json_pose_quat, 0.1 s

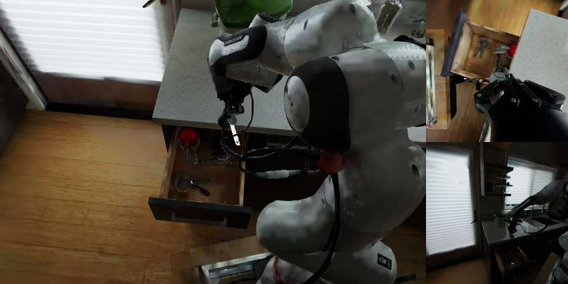R 493 69 69, -5 28 -96, 100 0 -5, 6. Camera -125 238 881, 54 -11 -84, -19 -98 1
{"arm": {"position": [0.493, 0.069, 0.069], "rotation": [0.119, -0.700, -0.699, -0.083], "gripper": 0.006}}

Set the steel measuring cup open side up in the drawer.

{"arm": {"position": [0.448, 0.088, 0.065], "rotation": [0.038, -0.701, -0.712, 0.008], "gripper": 0.000}}
